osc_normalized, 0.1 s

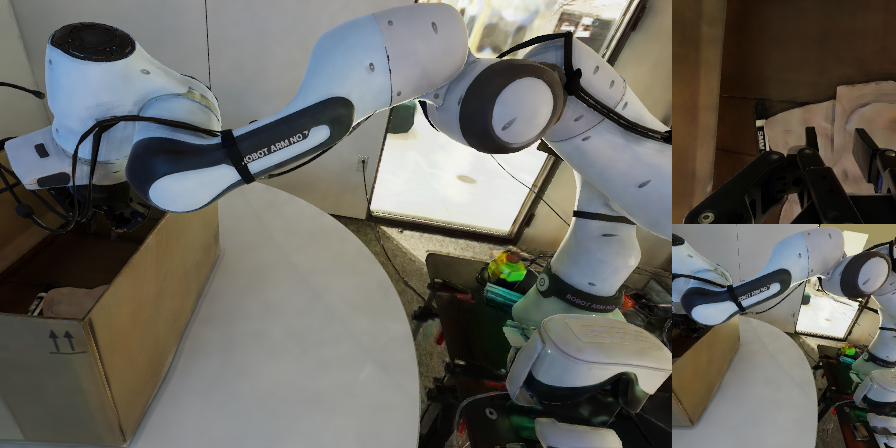R 865 113 198, 38 -25 -89, -92 -23 -33, 31. Camera 458 538 551, 3 -85 -52, -98 -12 14

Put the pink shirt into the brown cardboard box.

[-0.028, 0.003, 0.133, 0.029, 0.004, 0.002, -0.01]
